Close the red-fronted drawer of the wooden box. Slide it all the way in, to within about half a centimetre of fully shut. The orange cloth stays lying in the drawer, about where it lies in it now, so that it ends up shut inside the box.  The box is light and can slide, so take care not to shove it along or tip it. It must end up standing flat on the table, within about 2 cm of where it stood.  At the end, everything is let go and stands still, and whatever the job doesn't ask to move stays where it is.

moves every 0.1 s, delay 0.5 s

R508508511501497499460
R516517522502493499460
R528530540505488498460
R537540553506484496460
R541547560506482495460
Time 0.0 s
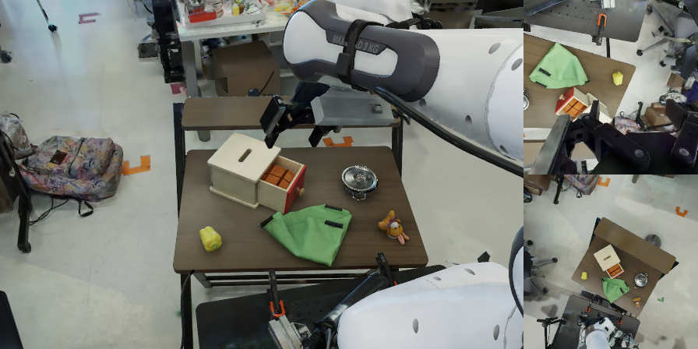C543 R513644420468594507411473463089e569567301

R540550564506481494460
R537551566507480494460
R534552566507480494460
R530554565507480494468
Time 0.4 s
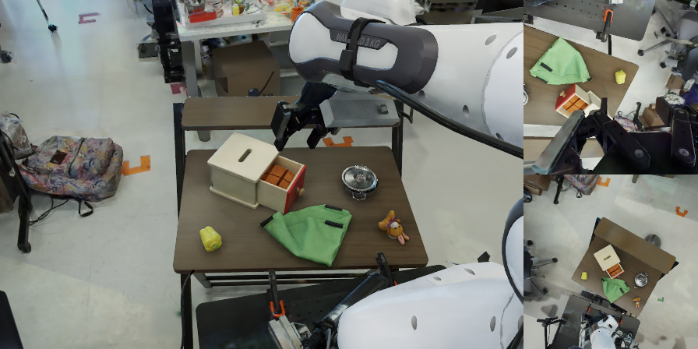C543 R517648425468594508413474457064e569566306

R526556565507480495477
R522559564507480496486
R519563563507480496500
R514568560507480495500
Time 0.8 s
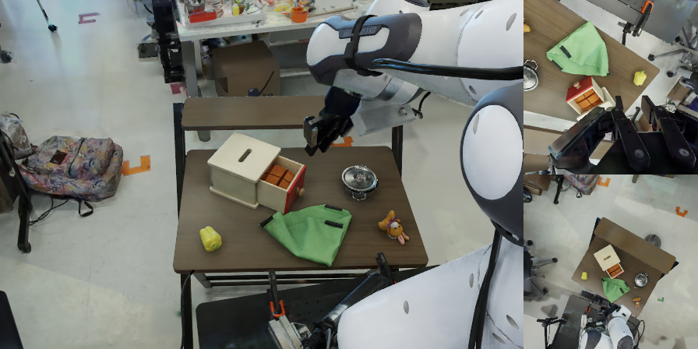C543 R530663441470595509421481442028e565561324

R509572557508480495500
R502567548507482495500
R497561539507484496500
R493545529505488497500
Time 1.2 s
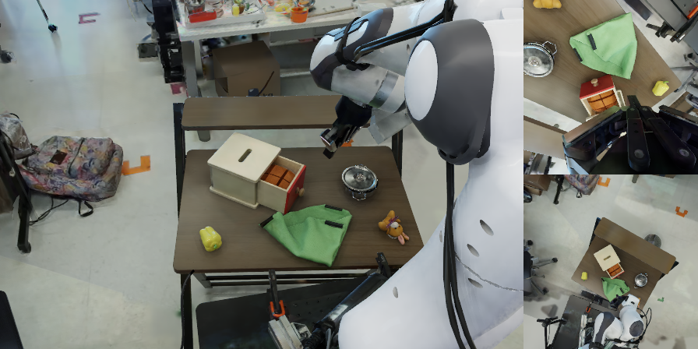C543 R539680456472596510433488427000e559561346

R493531522505491499500
R495515517504494500500
R498504514504496501500
R499497511503498501500
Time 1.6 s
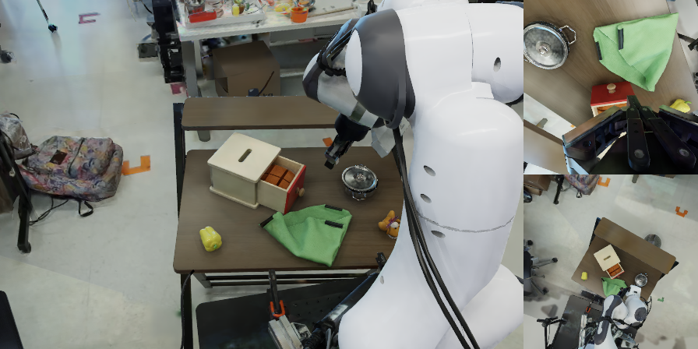C543 R542701468475596510447495415000e550568367

R499495510503499501500
R499496508503499501500
R499497507
R499498505
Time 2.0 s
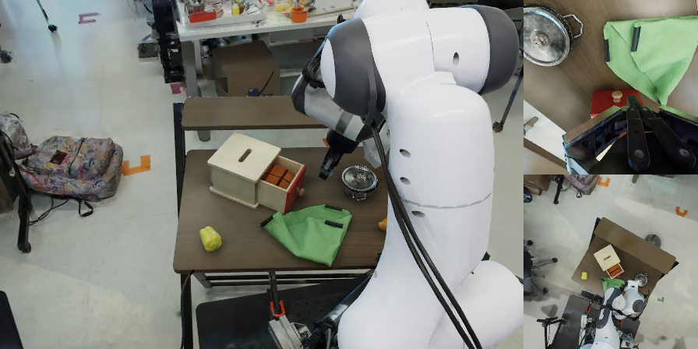C543 R540712472477597510454498411000e546574377

R499499503
hold
hold
hold
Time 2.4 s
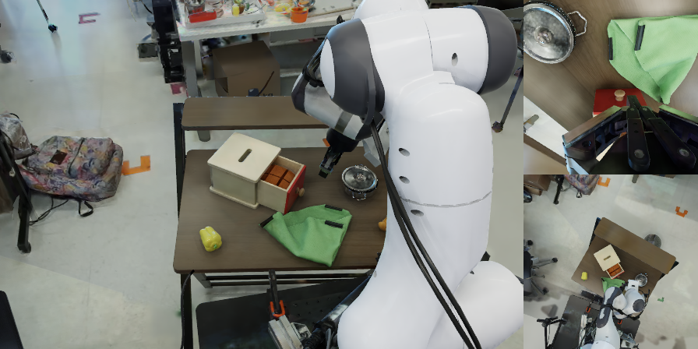C543 R540711474476597511455499411000e546574378

hold
hold
hold
R498508499
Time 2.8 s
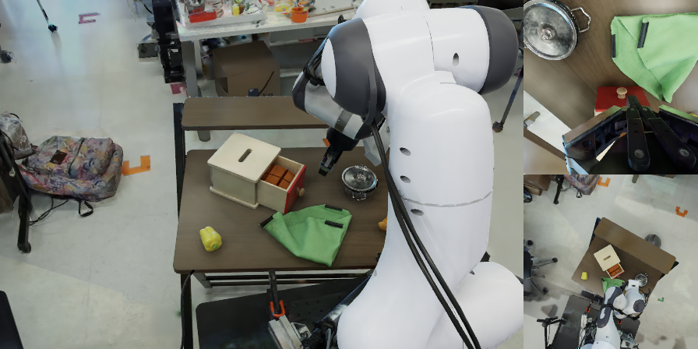C543 R540711475476596512456500410000e546574378

R494517498501500502500
R489529498
R486539497501500503500
R482541498501500503500
R479540501501500503500
R474529509501500503500
R469519515502499503500
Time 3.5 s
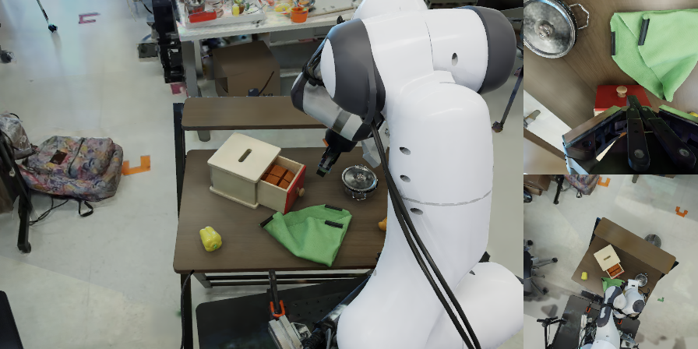C543 R538713475474596513456500410000e546575379

R465508521502499503500
R463502523503500503500
R464499523502500503500
R463499522502501503500
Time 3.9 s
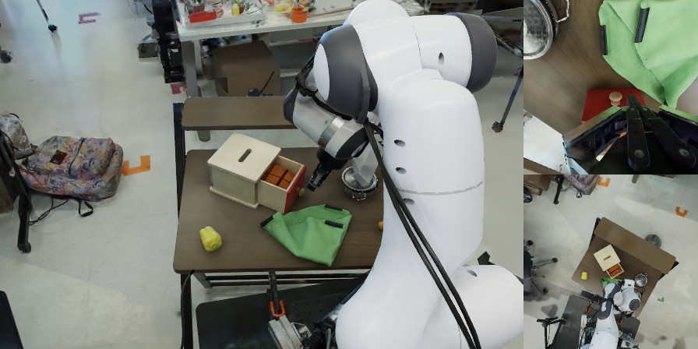C543 R533724474471595514455500411000e544580385

R463499521501501503500
R463500520501502503500
R468501518501502503500
R474501515501502502500
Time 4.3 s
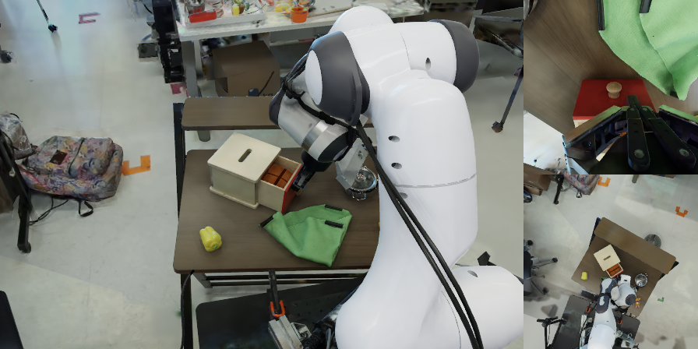C543 R522727478467593516457500410000e542584389

R481502512
R486502509
R491502506
R493502504
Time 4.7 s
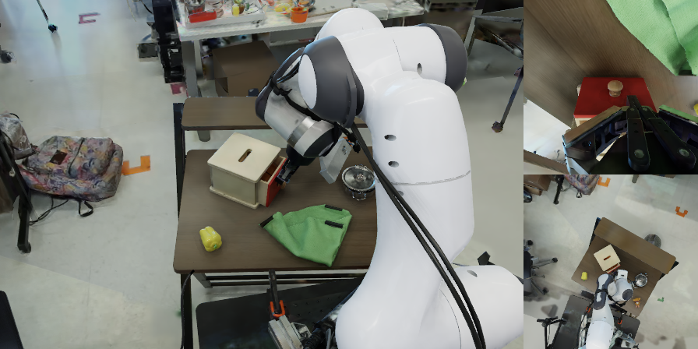C543 R512726484464592518457501410000e540586391

R495502503
R496501502
R496501502
R496501502
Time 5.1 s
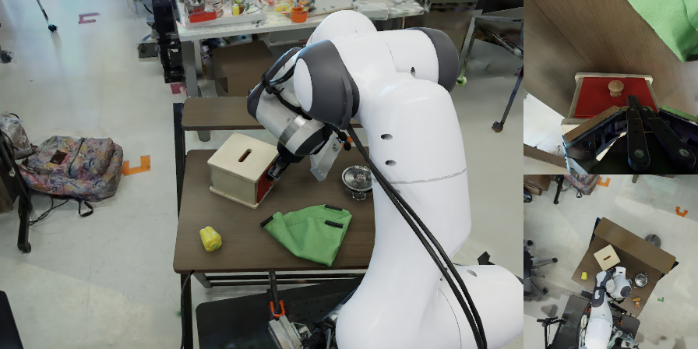C543 R507726486462591519457501410000e539588392

R497501502
R498501501
hold
hold
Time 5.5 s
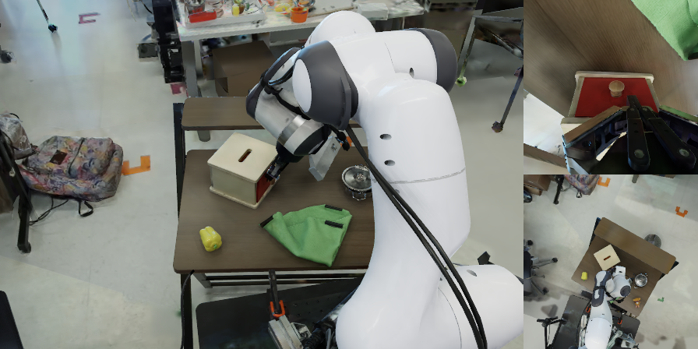C543 R507726487462591519457501410000e538589392

hold
hold
hold
hold
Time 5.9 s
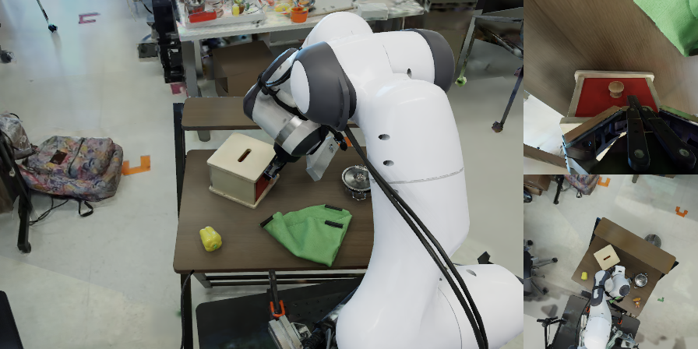C543 R505726487462591519455500410000e537589392

hold
hold
hold
hold
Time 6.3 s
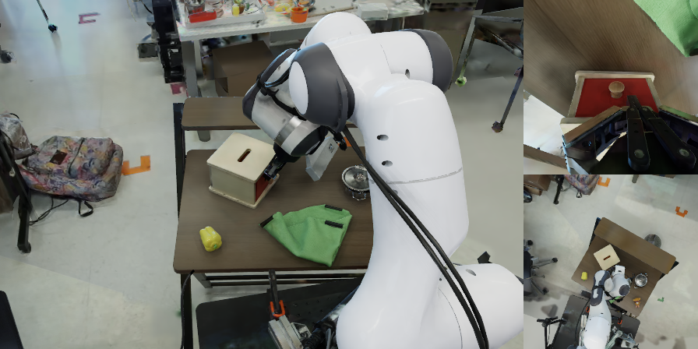C543 R505726487463591519455501411000e537589392

R509496495
R516492491
R525479486499500501540
R531467480499499501540
R531451475499499502540
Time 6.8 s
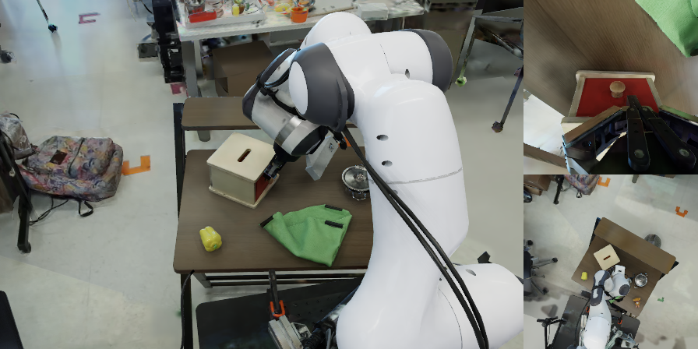C543 R506726488463591519456501410000e537589392

R529439473499499502540
R521439472499499502540
R515444472499499502540
R508462474498499502540
R504479477498499502540
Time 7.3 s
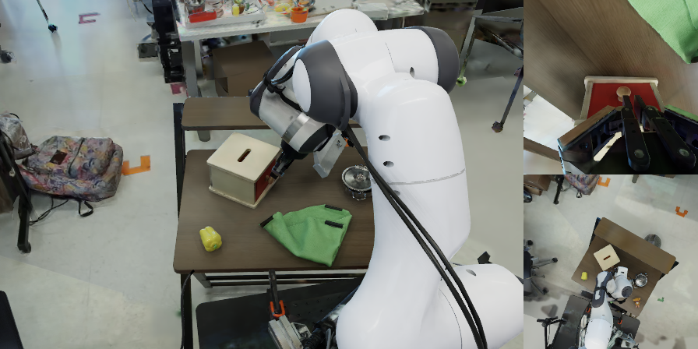C543 R512723488464591520455502411016e539587390

R502492480498499501535
R502498483498499501526
R501499485498499500518
R501497487499499501509
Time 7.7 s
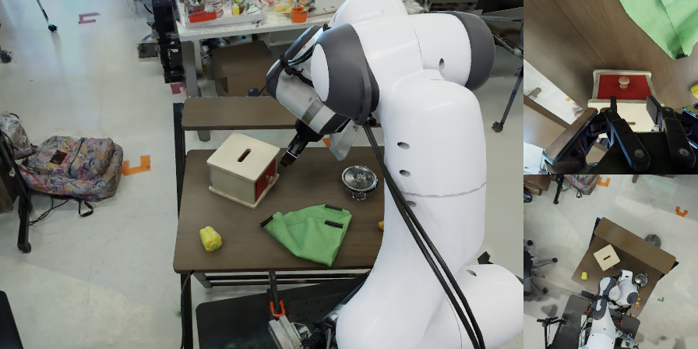C543 R518707486464591521455502411050e543578382

R500495490
R500494493
R500495496
R500497498
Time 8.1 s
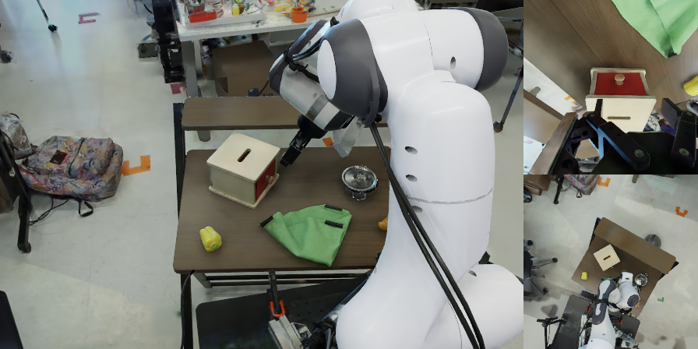C543 R519705484463591520455501411084e545575379

hold
hold
R500502502
R499502502
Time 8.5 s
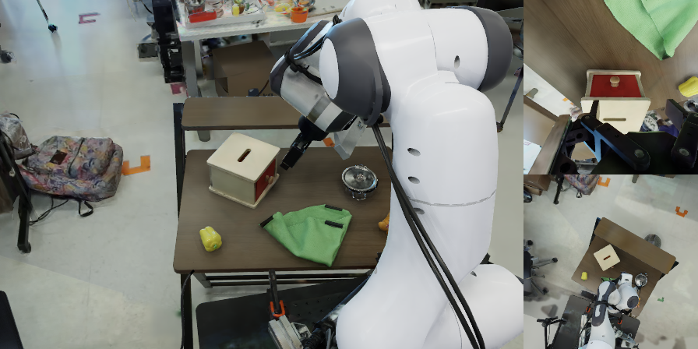C543 R519704481463591519455500411089e545574377

R499502502
R499502502
R499502502
R499501502
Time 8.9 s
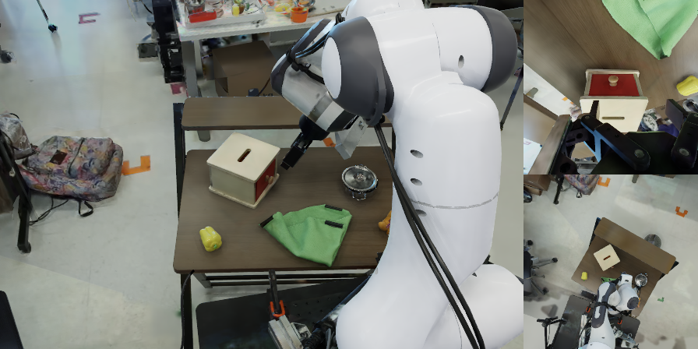C543 R519703480463591519455500411089e545573376

R499501502
R499501502
R499501502
R499501502
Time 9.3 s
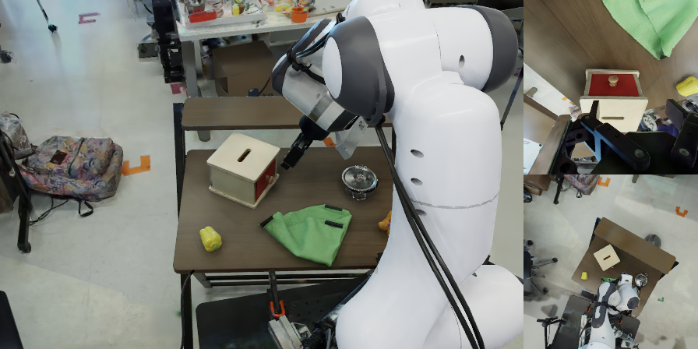C543 R519703480462591519456500410089e546573376

R500501502
R500501502
R500501502
R500501503
R500500503
R500500503
R500500502
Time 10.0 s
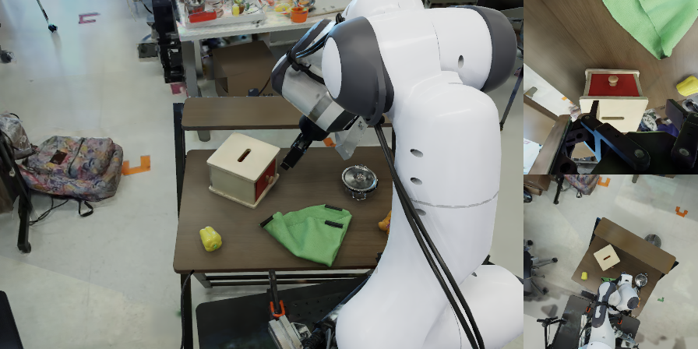C543 R519704480462591519456500410089e545574377

done
